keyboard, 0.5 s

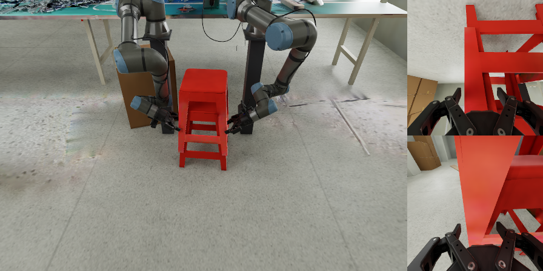R 123 977 1227, -84 54 7, 9 1 100, 87. L -142 981 1260, 85 52 -9, 10 0 100, 88. Camera 553, 0 64 76, 100 1 0

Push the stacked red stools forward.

R> f1 x4 L> d1 f1 w1 x4
